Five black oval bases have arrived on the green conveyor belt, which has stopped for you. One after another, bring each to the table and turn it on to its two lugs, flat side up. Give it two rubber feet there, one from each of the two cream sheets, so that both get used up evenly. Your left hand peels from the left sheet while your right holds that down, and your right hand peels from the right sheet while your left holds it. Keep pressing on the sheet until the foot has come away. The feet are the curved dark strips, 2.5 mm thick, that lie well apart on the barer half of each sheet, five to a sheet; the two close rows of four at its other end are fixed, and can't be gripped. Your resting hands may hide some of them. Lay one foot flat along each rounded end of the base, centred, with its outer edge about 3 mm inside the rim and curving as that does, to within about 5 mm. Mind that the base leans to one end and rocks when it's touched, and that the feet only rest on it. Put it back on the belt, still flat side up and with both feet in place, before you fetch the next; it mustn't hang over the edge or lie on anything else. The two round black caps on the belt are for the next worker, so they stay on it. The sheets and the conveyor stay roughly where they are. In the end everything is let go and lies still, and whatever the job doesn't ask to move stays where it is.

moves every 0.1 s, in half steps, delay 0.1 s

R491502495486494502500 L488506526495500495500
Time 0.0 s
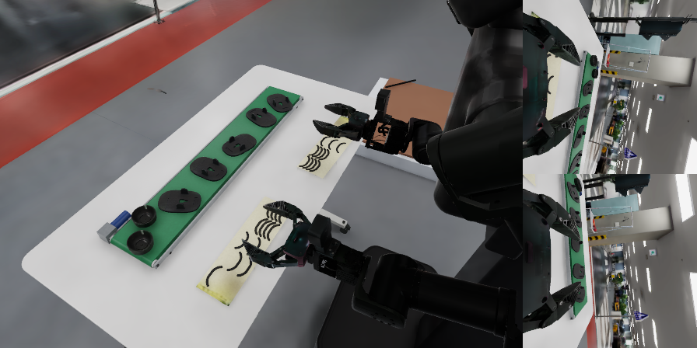C546 R540663473412499548548509587096e672633416 L491668374415506552551483585096e614632303

R483504489471488504500 L478510553490502488500
R484500487473486504500e519494560 L469500570493502491500e447528492
R487500490477488503500e522492570 L469500570495502493500e433530488
R482500485480488501500 L472506577493506493500
R487496490488494502500 L482500550497504495500
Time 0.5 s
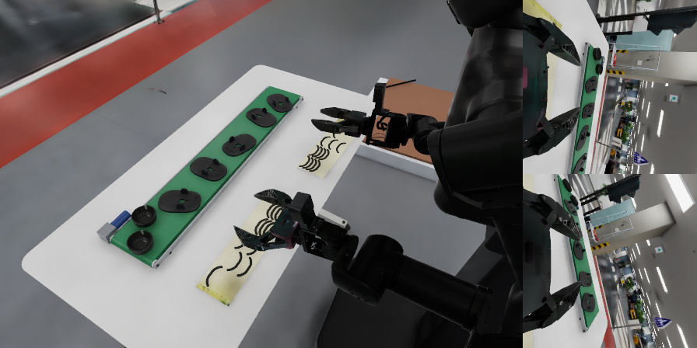C546 R537664472408507539539529587096e675632425 L485672387416518552550486585096e605636303

R489496492488494502500e505496535 L479498547496500497500e446520498
R487500492482490501500e505496543 L475510557493500493500e429524501
R483498489481488503500 L472506577493506495500
R489496494488494502500 L480500550496504497500
R490498497488494502500 L481504546495500495500e444514512
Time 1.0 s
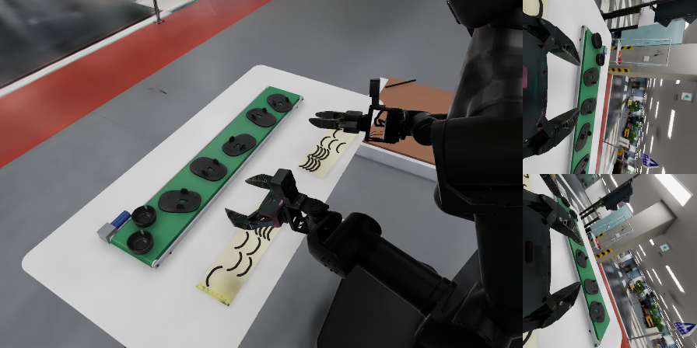C546 R534665469406511531533543584096e676631431 L479673401418524552551487585096e592642306

R487498494481492503500 L475512557493500493500e429516517
R485500494479490503500 L470504574493504495500
R490496497490494502500 L481502548495502495500
R490496498488494502500 L481502548497502495500e442506521
R487500492479490503500 L475510557493502493500e427506529
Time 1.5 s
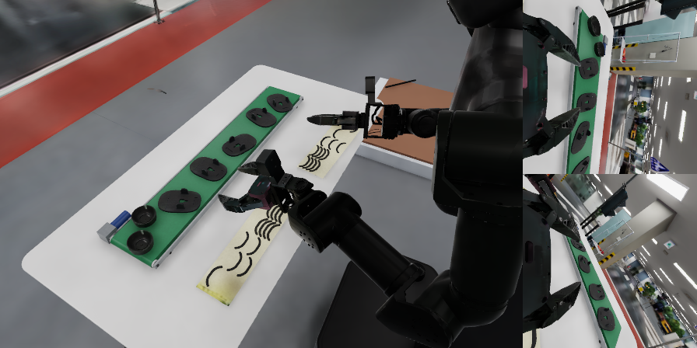C546 R532665468404513524528554580096e676631434 L474675412420531551550489586096e580645312

R485498494479490503500 L469506568491504493500
R483500493475488502500 L471504568491502491500
R479500491471486504500 L471506568490502488500e426494557
R479500493469486503500 L474506561490502488500e420488548
R479502491467486503500 L472502550487504490500
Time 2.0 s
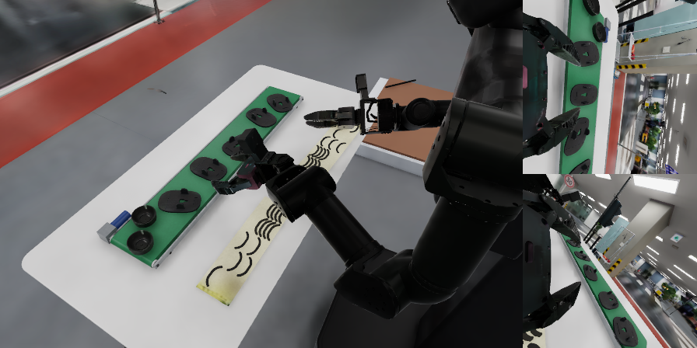C546 R528666464402515509517574565096e673632440 L468679428425544549550491586096e563646325

R479502493469486503500 L482504540488504488500
R479504493469486503500 L482498536488502488500
R481504495469486503500 L484502526488502488500e441478529
R483502495467486503500 L486500522490502488500e436474523
R484502498467486503500 L484502514485502492500
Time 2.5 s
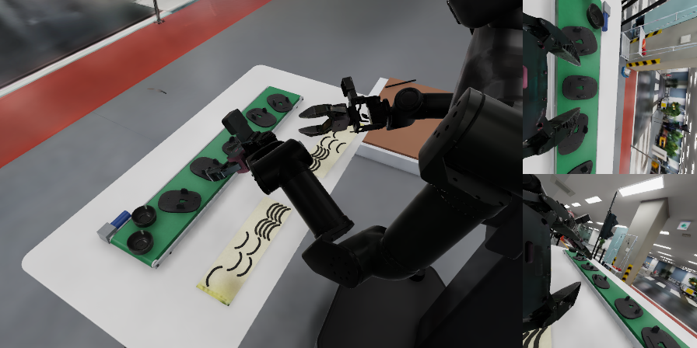C546 R523667460401512491508591540096e668633448 L464681437432558545552494585096e549642336

R484502498469486503500 L489502517487502490500
R490504502484492502500 L494498513495502493500
R490504498484492502500 L491500507493500493500e458478508
R489502492475488502500 L495508509489502490500e451470513
R490502498480492501500 L487500508491502495500
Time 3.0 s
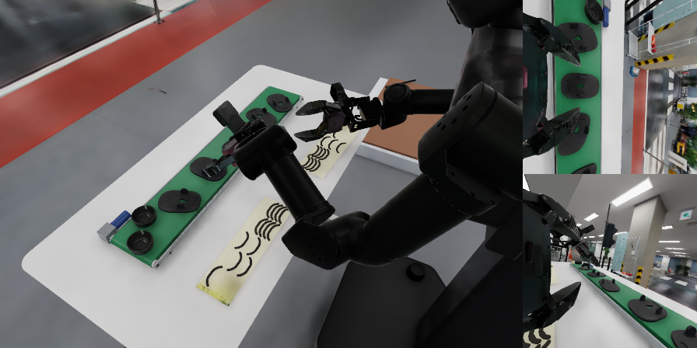C546 R520667459403506478502598518096e662635454 L463683440439568541553497585096e540637341

R488502500479492503500 L495506503491502493500
R487504492473488504500 L499512504491502491500
R490504498482490501500 L495506503493500493500e469476507
R493502503494496499500 Le474482498
L492498497
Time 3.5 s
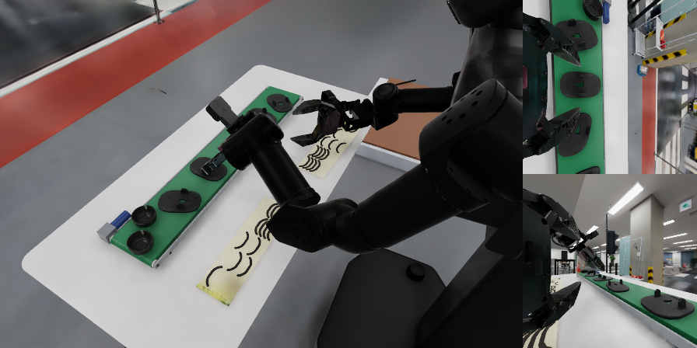C546 R518667458405500470500600500096e655636458 L462685442444574537554499584096e534632345

hold
hold
hold
L498508498500500500482
L498516498500500500482
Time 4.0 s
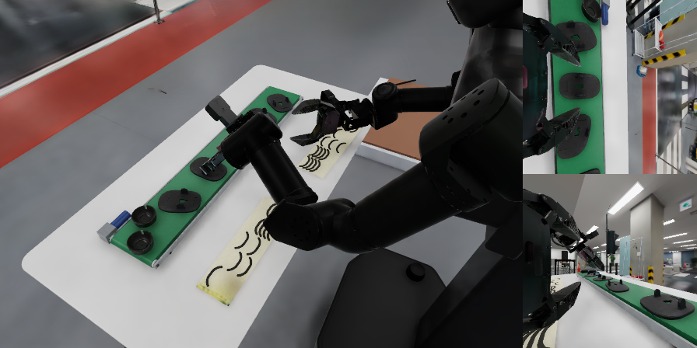C546 R518667458405500470500600500096e654636459 L462685441444574536554500584095e532631344

L500520498500500500485
L504522499500500500492e490496488
L504522499e486494486
L499518496
L500508500
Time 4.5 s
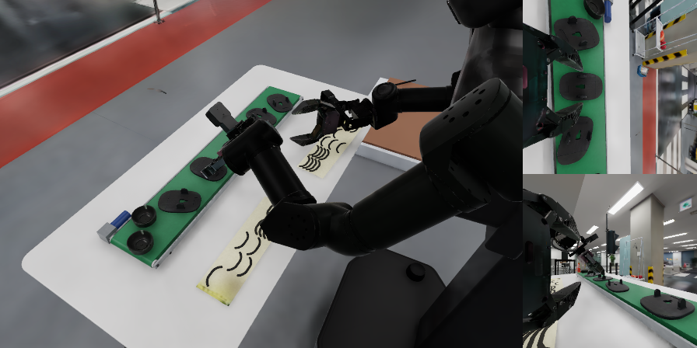C546 R518667458405500470500600500096e654636459 L462689441443574536554500584078e531630343

L502510500
L500514500
L502514498e487492490
L504508499500502498470e483490489
L496500497498502502470
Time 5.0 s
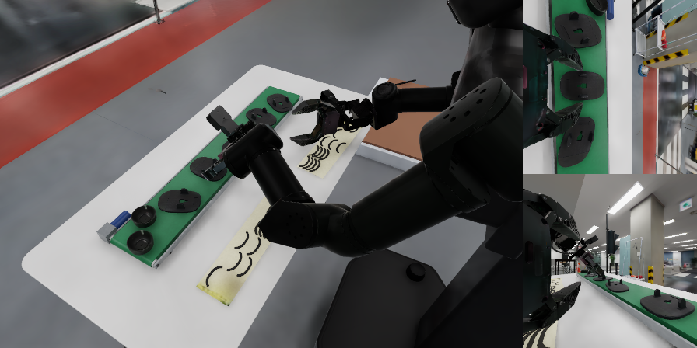C546 R518667458405500470500600500096e654636459 L462692441444574536554499584076e530630342

L498498502500500502476
L502500502500500500488
L502500502500500500488
L504500503500500500488
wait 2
R491500495500502500500 L500484500
R482498487500506500500 L500466500
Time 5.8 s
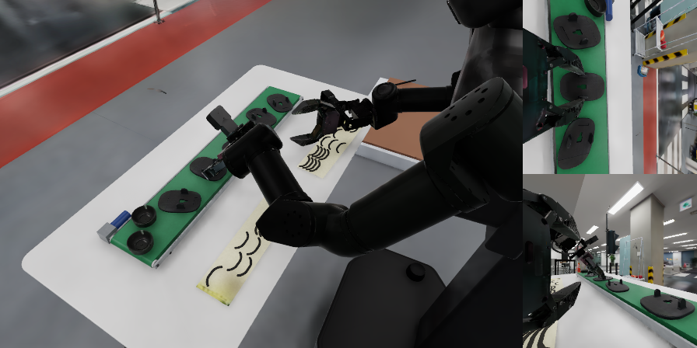C546 R518667458405500470500600500096e654636459 L462692441443574536554500584060e529629342

R476494482500506502500 L500442502515500492490
R479496481500506502500 L498428500531498484490
R478498483500506500500 L510430489535498481490
R477494480498506502500 L526440486533498481490e506510436
R476496482500506502500 L543454484533498481490e519518432
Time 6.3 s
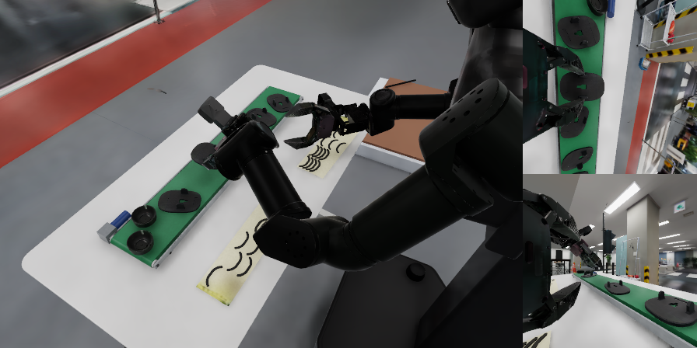C546 R513667455403500475500600500096e653638454 L464678441451572548553481583060e528630334

R476496482500506500500 L550466479533498483490
R476492482500506500500 L562480477533498481490
R479492481500506502500 L564486476533498481490
R479494481500506502500 L562492477534498479490
R479496481500506502500 L556494478532498479490
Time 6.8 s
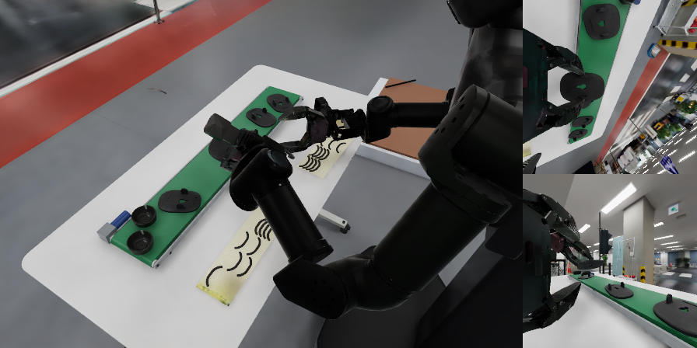C546 R507667450402500481500600500096e650641448 L480669437463560571545445570060e538636316

R479496481500506502500 L545496481531496481490
R479494479500506500500 L539496484533496481490
R479494479500506500500 L531498484534498479490
R481494479498506502500 L523498485532498479490
R485496481498506502500e497502493 L516500488531496481490
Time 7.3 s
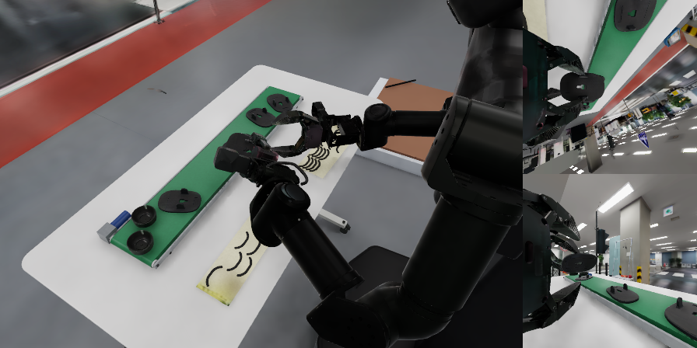C546 R502667446401500486500600500096e647644442 L491667434472542586531419549060e551639305

R489496482500506500500e500500500 L514504490531496481490
R491496480502506500500 L516504490532498479490
R491496482 L512502490532498479490
R496500487 L505504493518498489490
R497500491500504500500 L507504495516498488490
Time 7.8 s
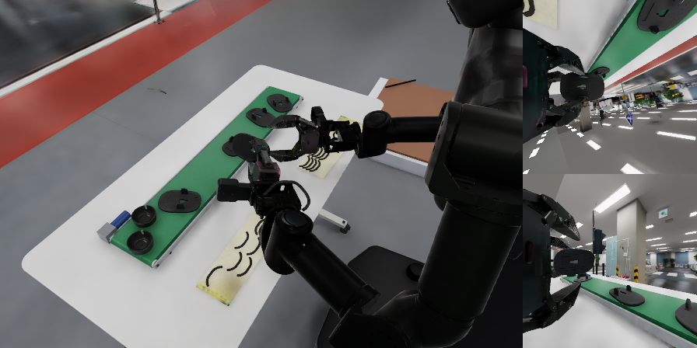C546 R499666442400500491500600500096e647644439 L495666432476521595517405526060e558641302

R493500491500508500500e501500504 L509494497527498484490
R496498487e502498512 L509504495518498487490
R497496483 L509506493518498487490
R494494489500504502500 L511494496526498486490
R493496491 L509506495518500487490
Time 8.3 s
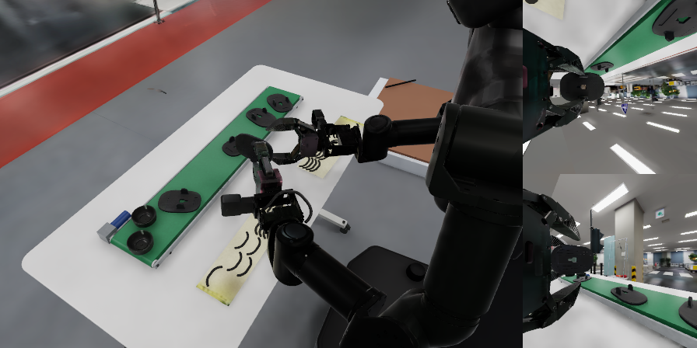C546 R498667440400500495500600500096e647644440 L497665431476504597504400506060e562642303

R497498491 L504504499507500493490
Re502498510 Le507504507
Re502498510 L500496500
hold
hold
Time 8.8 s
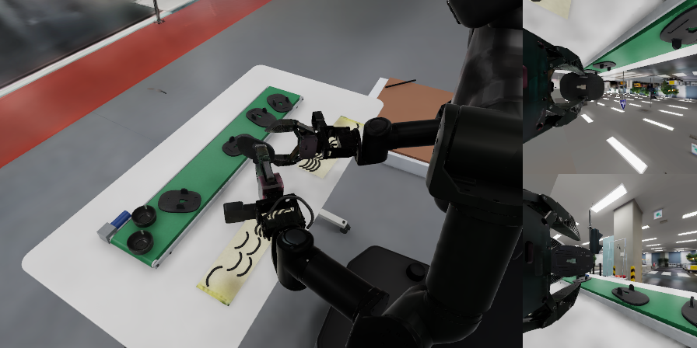C546 R497667439400500496500600500096e646644439 L498666431476500597500400500060e563643305

hold
hold
hold
hold
hold
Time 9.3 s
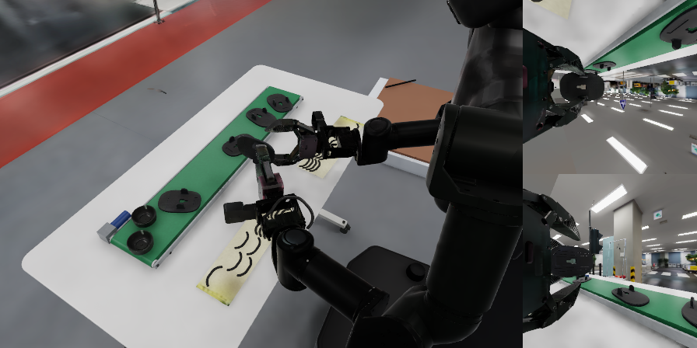C546 R497666439400499496499600500096e646644439 L498666431476500597500400500060e563643305

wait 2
R493500495
R483500491
R482500487
R486502488
R490504488e490500515
R490504488e491498519
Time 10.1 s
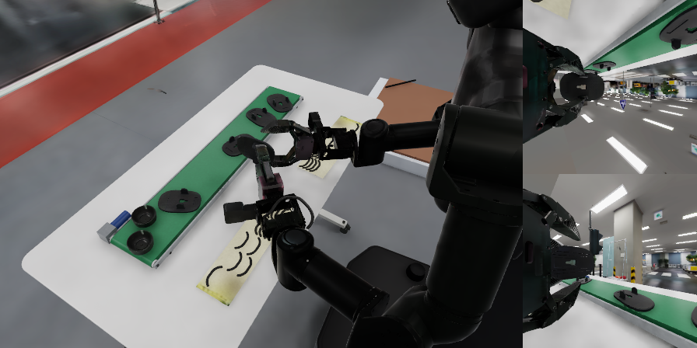C546 R494666437400499496499600499096e643645438 L498666431476500597500400500060e563643305

R492504485
R492502485
R492504487
R492502487
R495504491e494498513
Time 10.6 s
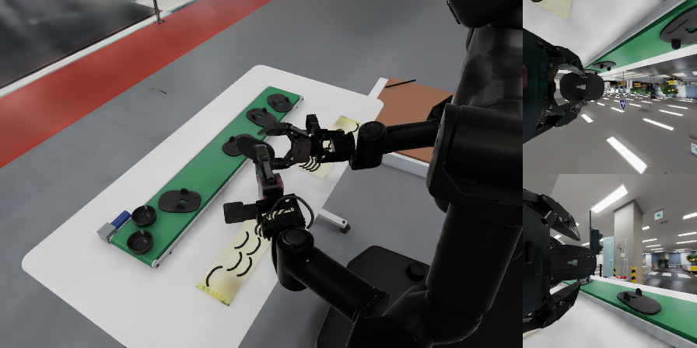C546 R492666434400499496499600500096e641645440 L498666431476500597500400500060e563643305

R499504496500500498471e495496519
R500504498500500498471
R498502498500500500475
R498500498500500500488
R498498498500500500488
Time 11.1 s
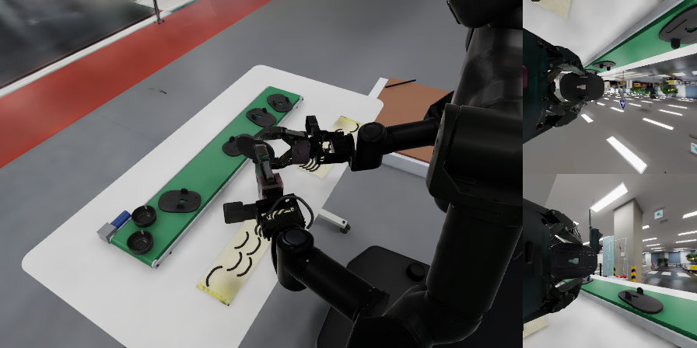C546 R492666433400500496500600499080e641645442 L498666431476500597500400500060e563643305

R500498500500500500488
R500500500
hold
L500502500500500500516
L500502500500500500516
L500502500500500500514
L496498497500500500506
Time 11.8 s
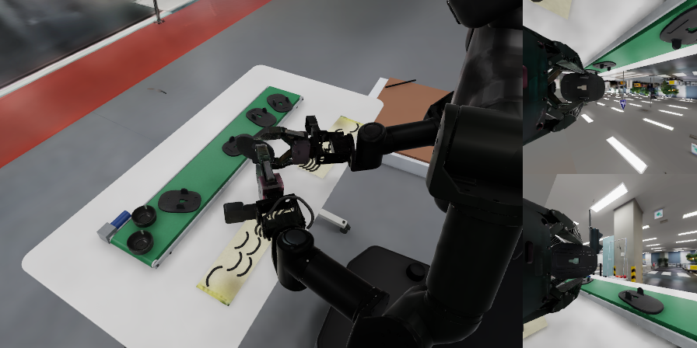C546 R491666433400500496500600499080e641645442 L498666431476500597500400500072e563642304

L493498479496510514500
Re497496518 L488500460490520525500
R506508501512498490490e506492529 L475502441488522528500
R512516498525494480490 L472498433490522529500
R510504500518496489490 L477498454491512517500
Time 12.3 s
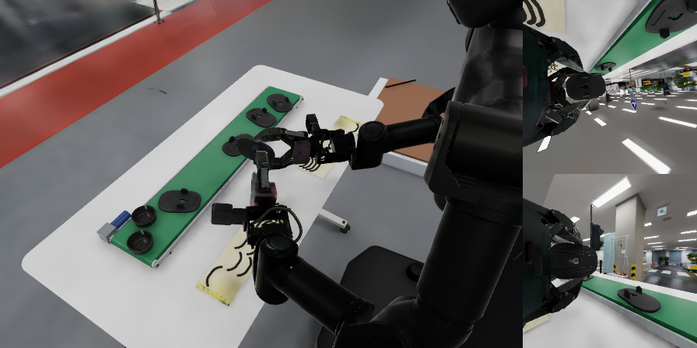C546 R492668433400506495506600506080e641644445 L497666422490503599516401504075e554638298

R514508500518498487490 L479500454491514517500
R520524501525496480490 L486502443490522525500
R516514500516496488490 L477502454493512519500
R518516501516496486490 L482502457493512517500
R522524499523496479490 L487508441490520523500
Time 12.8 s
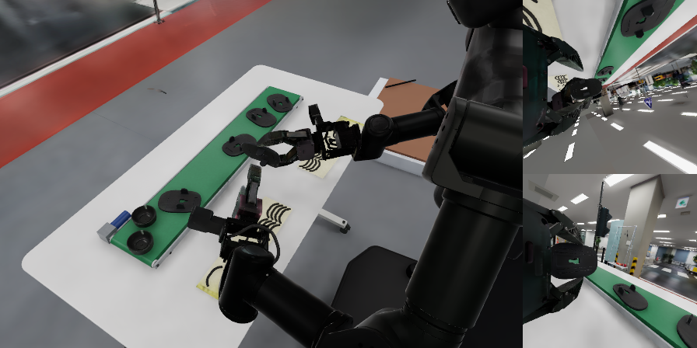C546 R496672433402520495518595524080e644642450 L493667410503509600533406508075e544630291

R514512500516498486490 L479502452491512517500
R514512498516496486490 L485504455491514517460
R522522499525494480490 L491510442490522523460
R514512500518496489490 L483504455493512517460
R512514498516496488490 L484506457493512517468
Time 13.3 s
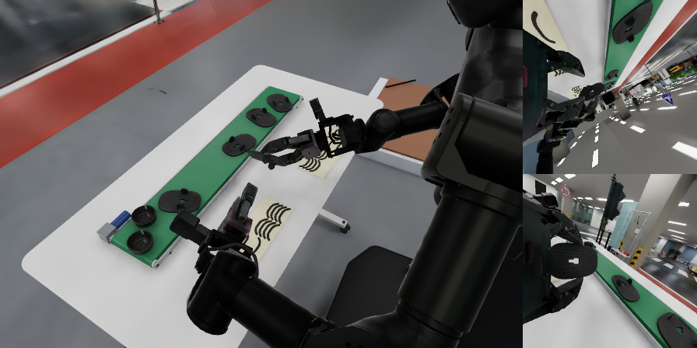C546 R501678434407536497532585542080e645640455 L491669397516518597550414508045e537622286

R518526499523496479490 L491512442490520523481
R512514500516496486490 L483506455493512519489
R510512498516496488490 L486506457493514517500
R516528500525496480490 L491514442490520523500
R509516495516496486490 L482506457493512519500
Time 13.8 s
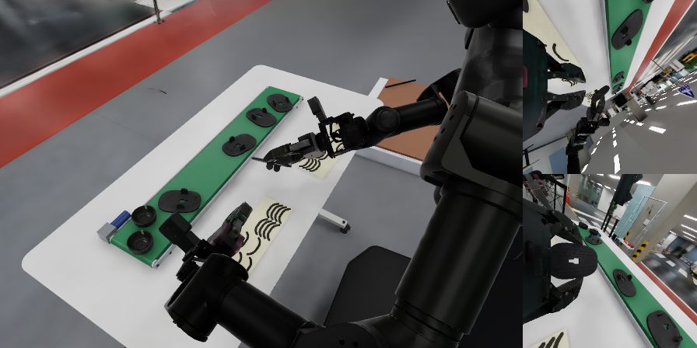C546 R504683434412548501541572556080e643639457 L490671387525526593563422505020e534617283

R507514497516496488490 L486506457493514517500
R512526502525496480490 L489512442490520523500
R507516497516496486490 L483506455493512517500
R501512496516496488490 L489506456493514517500
R506524499523496479490 L489512440490520525500
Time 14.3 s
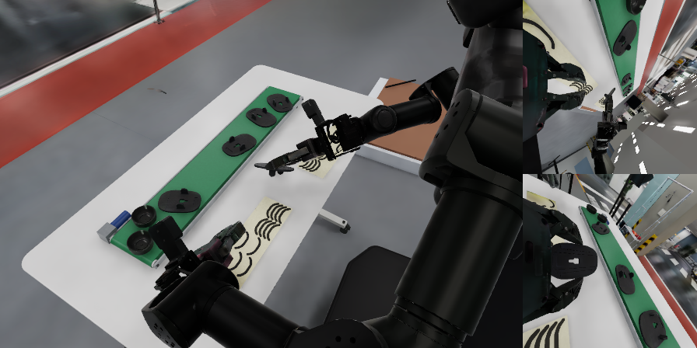C546 R507689435421561510549552570080e638640459 L487674373533539586577436499019e531610280

R501512496516496486490 L485506455493512517500
R498506498516496488490 L489510464494514515500
R506518501525496480490e463506488 L491518454490522525500
R501516496530494476490e450508484 L487522453490524529500
R497514495528494476490 L489524464490524529500
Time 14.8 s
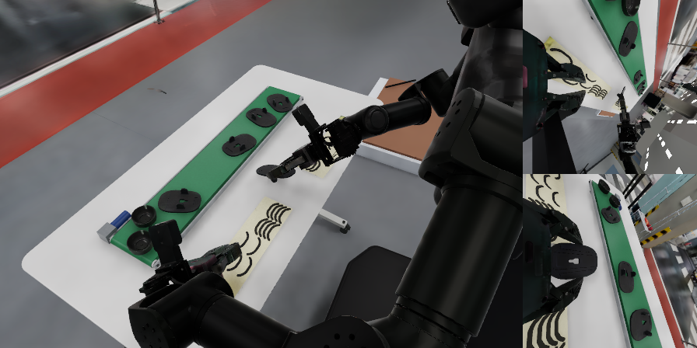C546 R509693435432571521553527580080e630640458 L484678361538553576587452490019e530607279

R496512499528494478490 L493524479490524527500
R496512497528494478490 L494520485490524527500
R497512495516496486490 L497516493490524529500
R495512495 L499516496490524529500
R502518500 L498514498490524529500
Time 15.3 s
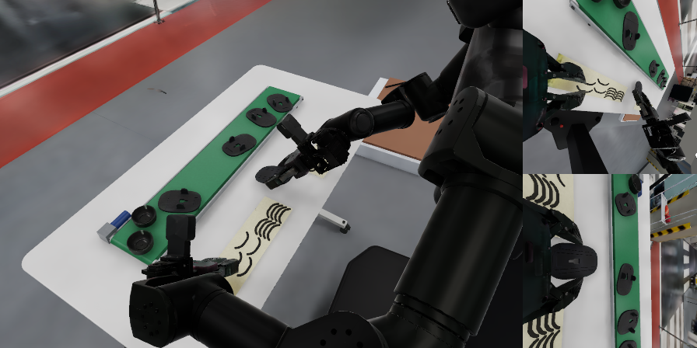C546 R508697435443575534552501586080e618641455 L483685356537570561593473474019e529605278

R502518498 L498514500490524529500
R505512497 L500504502496516516500
R505512497 L499504504496514516500
R504514499 L496510499491518521500
R504514499 L501504504493516517500
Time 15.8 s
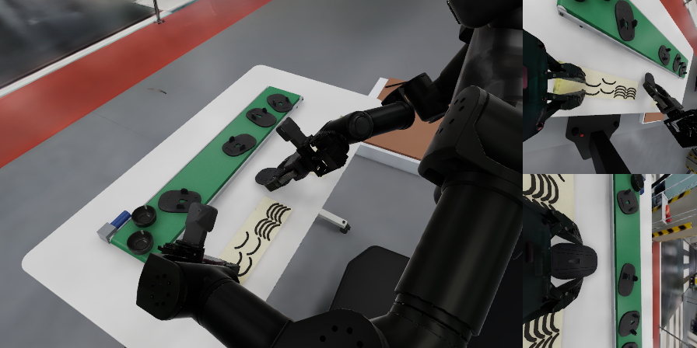C546 R508699435443575534552501586080e618641454 L483689355532581549591488460019e528604278

R505508497500500500517 L499506504495516517500
R505504497500500500517 L498510500492520523500e505502497
R505504495498500500515 L500506502495516517500
R505504497498500500508 L501500506499506506500
R503504496
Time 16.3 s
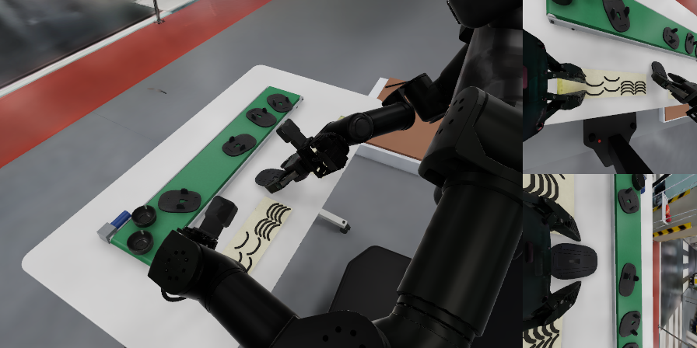C546 R508700435443575534552500586095e618641454 L483691355525588540585499448019e529603277

R502504498
L500496502
L500496502
hold
hold
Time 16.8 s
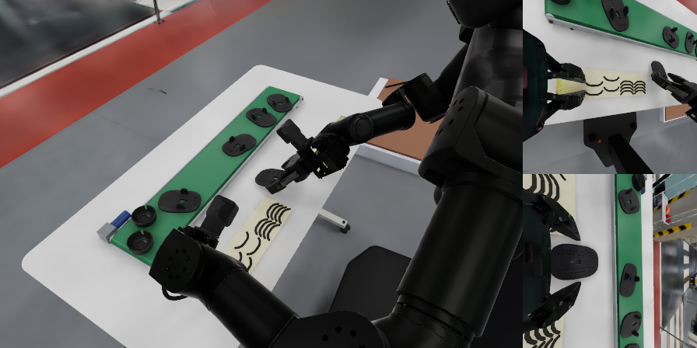C546 R508700435443575534552501586097e618641455 L484691355525588540585499448019e529603277

hold
R497472504
R493442505
R479422491501486504500
R474426474501470504500
R475454454499464504460
R473476439501464506460
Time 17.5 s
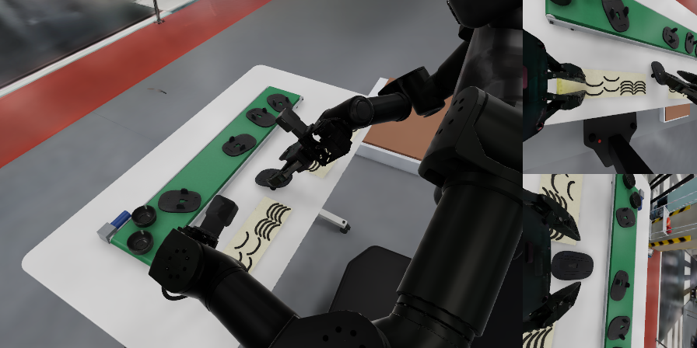C546 R506689431439576525540501592095e616639459 L483691355525588540585499448019e529603277

R487494455502478502460e490500497
R487496455502478502460e489500494
R481500438499470504460
R487500455500478502460
R487500455500478502462
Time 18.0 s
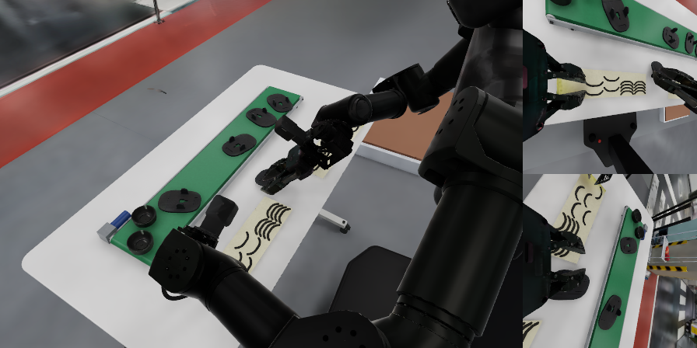C546 R502688417433574509516502599032e612637460 L483691355525588540585499448019e529603277

R483500439500470502475
R487500455502478502489
R485498455501478504500
R483502439502470502500
R487498453502478502500
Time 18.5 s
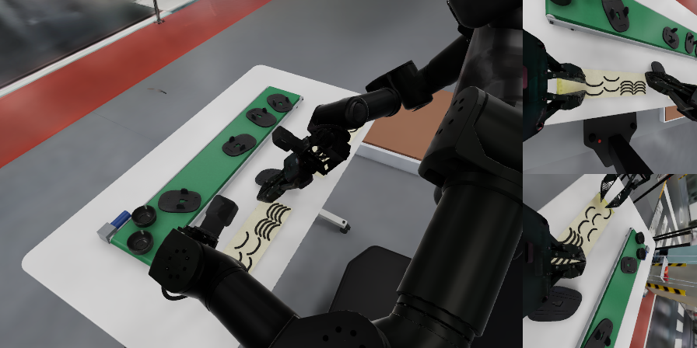C546 R500689403432573493493503600000e606635460 L483691355525588540585499448019e529603277

R482498457501478504500
R483504441502470502500
R487500455502478502500
R485496455501478504500 L504506511
R483502443500470502500 L509512522
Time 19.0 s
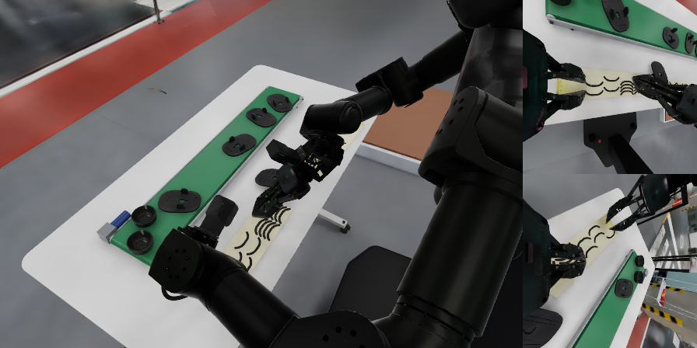C546 R497690390434572479472503596000e599632460 L483691355525588540585499448019e529603277

R485500453502478502500 L511512522
R485508467503480505500 L513514520
R490518462500474502500 L511516520
R488514470502478502500 L515516521
R490516484501474504500 L510516516
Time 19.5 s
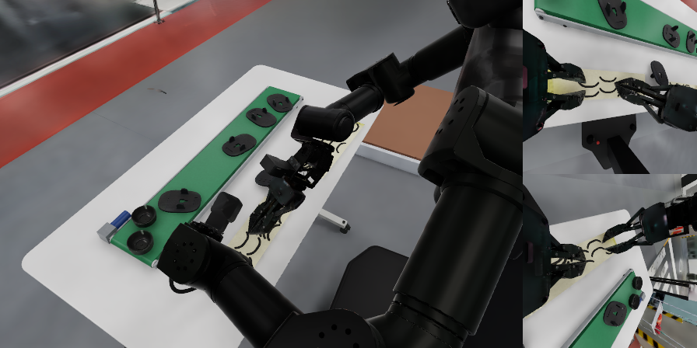C546 R494693379439571464451503587000e592629459 L485694360525588540585499448019e529606279

R496520487502470502500 L508516513502498500500
R493518505504480503500 L507512509
R494512501502476502500 L508512503
R498512500502468502500 L507514505
R492508511504482503500 L506512503
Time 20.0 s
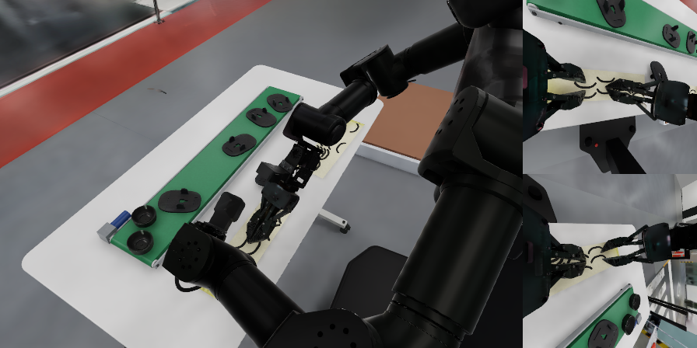C546 R494697375449569449431502572000e587624460 L486696362524588541586500449019e529608280

R493508509 L506512501
R498512502 L504514501
R498514500 L506518503
R500514498 L506518503
R501508496 L506510501
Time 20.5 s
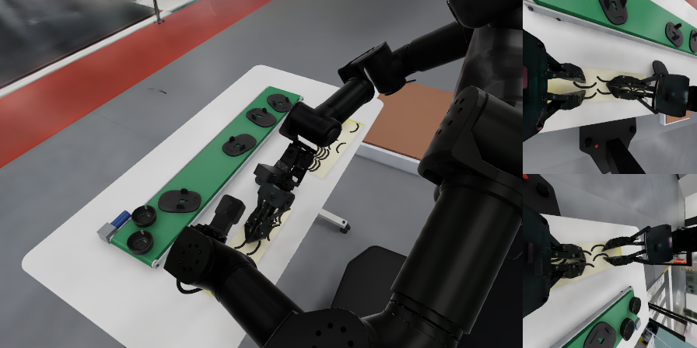C546 R493699377451569448428501569000e585623461 L486698362524588541586500449019e529609281

R504508499 L504506501
R506508499 L504504501
R506508501 L504504501
R504506501 L504504501
R504506501 L504504501
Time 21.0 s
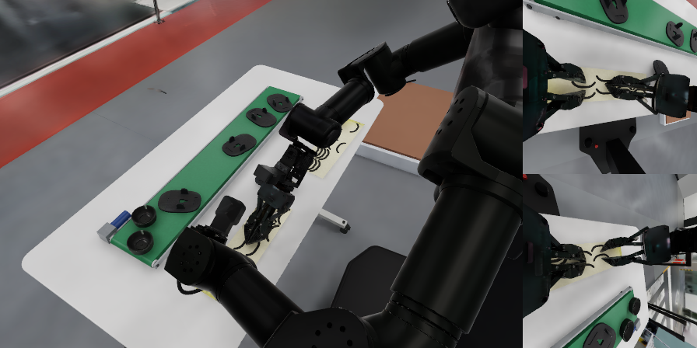C546 R493699376450569447428501569000e585623461 L486699362524588541586500449019e529609281

R502504500 L504504501
R502504500 L504504501
R502504500 L504504501
R502504500 L504504501
R502504500 L502502500
R502504500 L502502500
R502504500 L502502500
R502504500 L504502501
R502504500 L502502500
R502504500 L502502500
R502506500 L504502501
R502508500 L504502501
R504508501 L502504500
R504508503 L502504500
R504508501 L502502500
R506508501 L504502501
R506508503 L504502501
R506508501 L502502500
R506508501 L502504498
R506508501 L502502500
R506508501 L502502500
R506508501 L502502498
R506508501 L502502498
R506508501 L502502500
R506508501 L502502500
R506508501 L502502498498500500490
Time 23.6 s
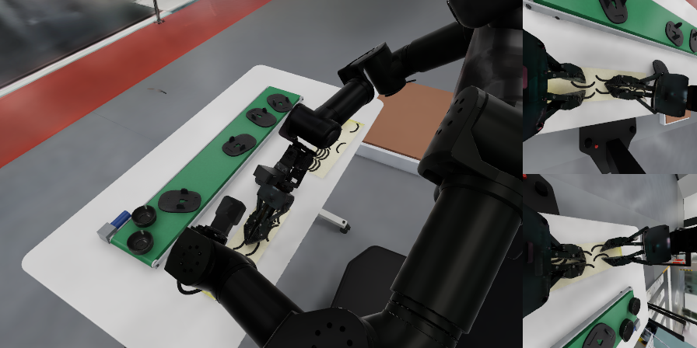C546 R493700376450569447428501569000e585623460 L486699362524588541586500449019e529609281

R506508501 L502502498498500500490
R506508501 L502502500500500500489
R506508501 L500502498500500500493
R506508501 L500500498500498500490
R506508501 L499500496498498500494
